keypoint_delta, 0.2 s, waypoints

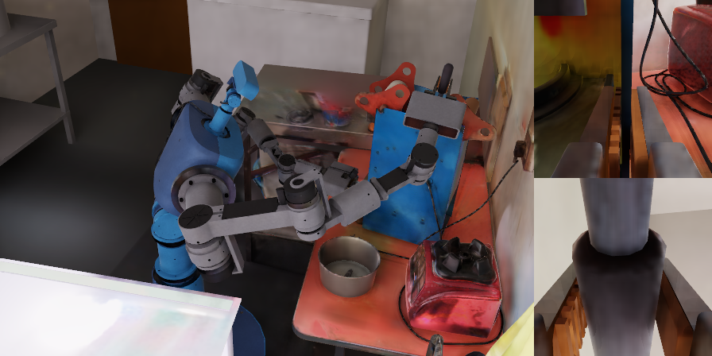R 461 666 1412, 36 -42 83, -93 -10 35, 22. L 325 1087 1516, 89 9 -45, -45 0 -89, 3. Base. Camera 1245, 0 56 83, 100 0 0

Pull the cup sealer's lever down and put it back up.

R473497513469499515510509499 L500499501503502503499502495 B500500500
